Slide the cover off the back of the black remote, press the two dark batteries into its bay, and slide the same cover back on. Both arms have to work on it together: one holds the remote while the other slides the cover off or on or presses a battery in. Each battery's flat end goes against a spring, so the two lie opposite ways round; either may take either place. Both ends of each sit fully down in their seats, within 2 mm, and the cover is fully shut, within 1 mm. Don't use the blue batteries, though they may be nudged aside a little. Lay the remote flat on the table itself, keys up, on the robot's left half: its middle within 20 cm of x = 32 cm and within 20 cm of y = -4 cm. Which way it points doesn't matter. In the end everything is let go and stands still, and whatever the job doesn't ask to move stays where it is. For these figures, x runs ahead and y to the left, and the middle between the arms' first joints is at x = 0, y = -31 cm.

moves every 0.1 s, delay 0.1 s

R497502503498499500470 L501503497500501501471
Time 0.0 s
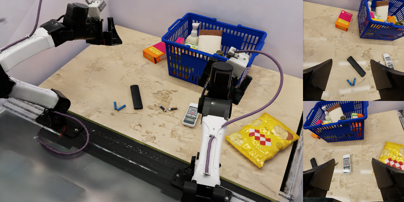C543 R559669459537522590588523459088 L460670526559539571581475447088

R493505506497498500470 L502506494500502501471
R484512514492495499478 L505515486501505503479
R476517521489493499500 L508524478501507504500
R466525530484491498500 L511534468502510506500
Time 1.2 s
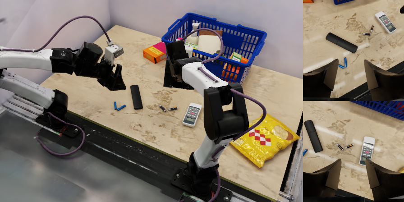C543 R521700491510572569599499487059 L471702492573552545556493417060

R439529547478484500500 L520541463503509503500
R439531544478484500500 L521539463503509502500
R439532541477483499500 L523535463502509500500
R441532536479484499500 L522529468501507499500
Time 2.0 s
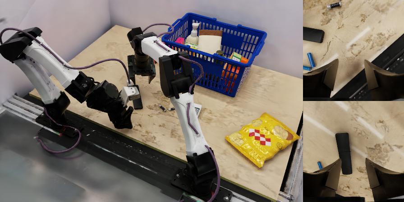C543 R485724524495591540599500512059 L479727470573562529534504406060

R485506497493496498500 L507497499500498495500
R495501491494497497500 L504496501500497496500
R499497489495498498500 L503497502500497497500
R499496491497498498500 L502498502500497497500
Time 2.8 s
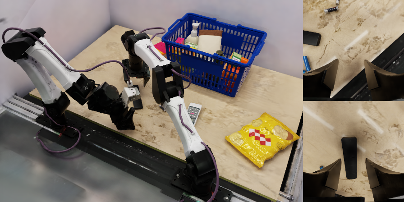C543 R483729523497595533599498514059 L481727470575559530535502406060

R496488500
R498488500
R499488501
R500489502
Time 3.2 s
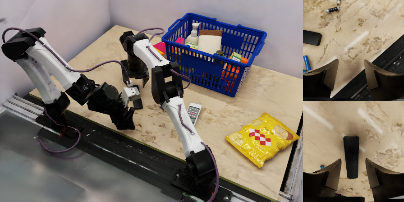C543 R482728522497595532599498516059 L481727470575559530536502407060

R500490503
R500495503
R500499502
R500501502
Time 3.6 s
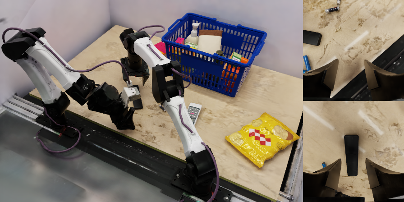C543 R482725523496594534599499516059 L481727470575559530536502407060

R500502502
R500502501
R500502501
R500502501
R501502501
R501502500
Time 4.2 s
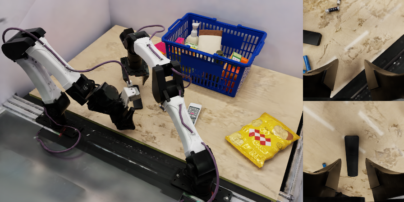C543 R481725523495594535599499516059 L481727470575559530536502407060

R501502500
R501502500
R499506500499500499500
R498509501
R498517501497500499500
R498526500496500499500
R499531498494500498500
R501537494492500497500
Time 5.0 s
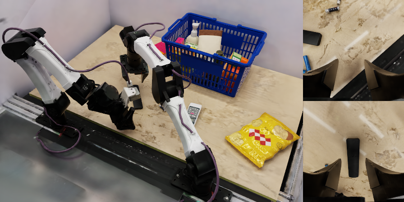C543 R480724525494593537599500516059 L481727470575559530536502407060

R500538495492500497500
R501535495493501497500
R501530495494501498500
R501526494494501498500
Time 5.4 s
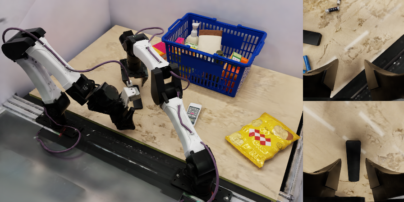C543 R480729525495594535599500516059 L481727470575559530536502407060

R501527494494501498500
R501527495495501498500
R501529495495501498500
R501529495495501498500
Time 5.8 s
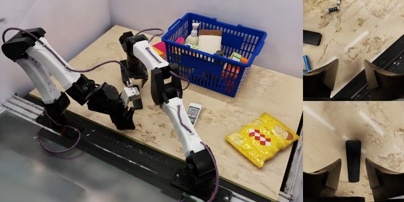C543 R480732524495594533599499516059 L481727470575559530536502407060

R501523496495501498500
R500517498497501499500
R500516498497501499500
R501518495496501499500
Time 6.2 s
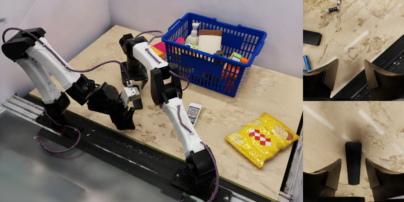C543 R480733525495594533599499516059 L481727470575559530536502407060

R501518495496501498500
R501518495496501498500
R501514497497501499500
R501509497
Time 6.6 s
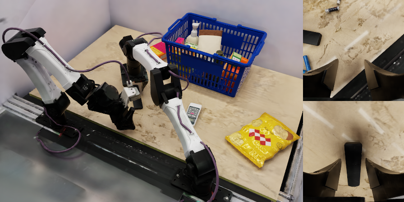C543 R481737524496595530599499516059 L481727470575559530536502407060

R500503498
hold
hold
R500500499499500500460
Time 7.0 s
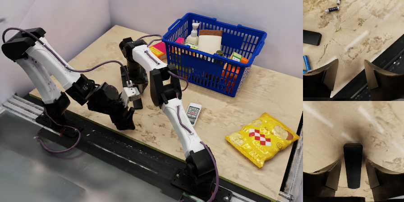C543 R481737523497595530599499516058 L481727470575559530536502407060

R500500499499500500460
R501500499500500500460
R501500499500500500463
R500500499499500500463
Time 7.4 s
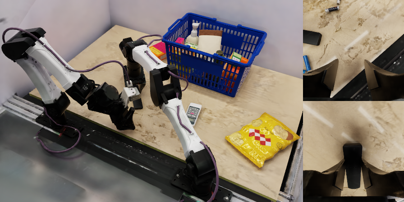C543 R481737523497595530599499515038 L481727470575559530536502407060

R500500499499500500463
hold
hold
hold
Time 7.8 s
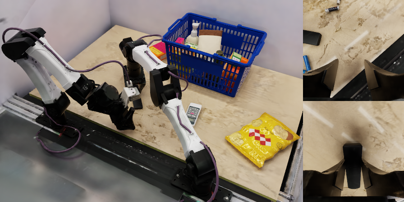C543 R481737524497595530599499515038 L481727470575559530536502407060

hold
R501491499501499500490
R501482500
R501478500503500501490
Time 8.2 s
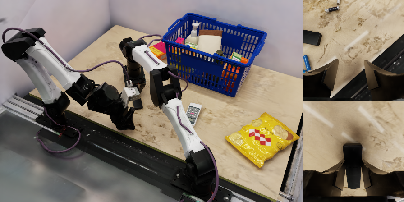C543 R481737523497596529599499515038 L481727470575559530536502407060

R500475501504500502490
R504474494502501501490
R505461493504503501490
R512457480505512501490
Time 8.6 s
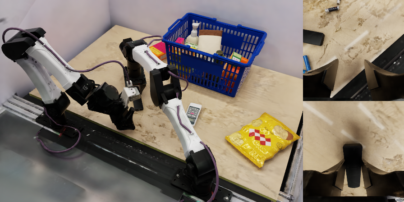C543 R482737520498597526599498515038 L481727470575559530536502407060

R519456469506521502490
R523458464508533502490
R519459473515542502490
R518468478516548502490
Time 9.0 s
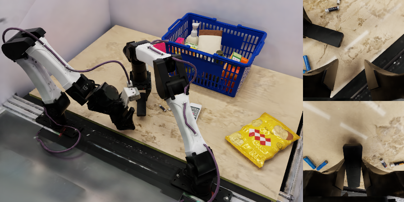C543 R490731504507598519599495491038 L481727470575559530536502407060

R520480472513551500490
R522485469511553500490
R523486467511554499490
R524487466511554499490
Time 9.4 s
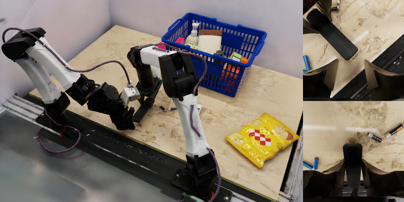C543 R497731491520597515584491446038 L481727470575559530536502407060

R525488464511554499490
R524492467510548499490
R522496470509542498490
R516499480507529498490
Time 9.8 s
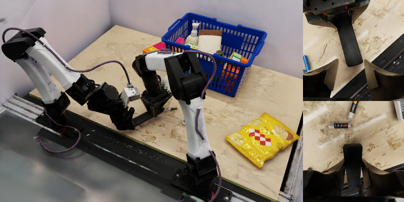C543 R503731479527596508550493414038 L481727470575559530535502406060

R512501488506519498490
R508502495506510498490
R506503499506505498490
R504504502507502499490
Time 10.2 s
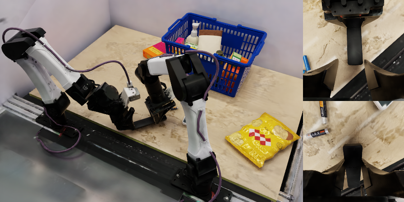C543 R505734475530595504536492407038 L481727470575559530535502406060

R503505504507501499490
R504505504506500499490
R503504504506500498490
R503502504505500498490 L496485499
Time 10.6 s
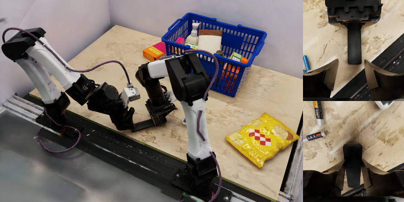C543 R505737475529596505535495406038 L481727470575559530535502406060

R504500502504500498490 L492470496
R505499501504499497490 L488456493
R505499500503499497490 L489445491500499497500
R506499500503499497490 L490461496
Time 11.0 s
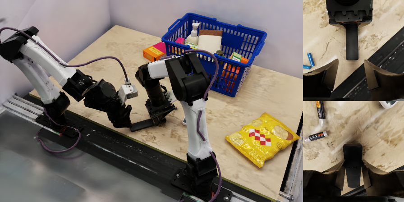C543 R505737476528596506534496406038 L479717467577558527533501406060

R506499499503499497490 L490482502501497502500
R506499499503499497490 L493497506501496503500
R505498500502499497490 L496498504501497501500
R505498500501499497490 L501494502
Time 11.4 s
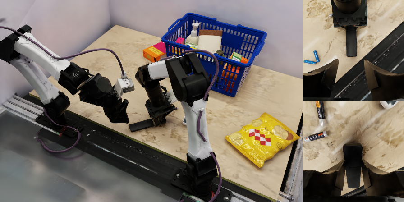C543 R505737476528596509535498406038 L476714467575560529534503406060

R505498500 L502493501
R505498500 L503493500
R505498499 L503493500
R505498499 L503493499
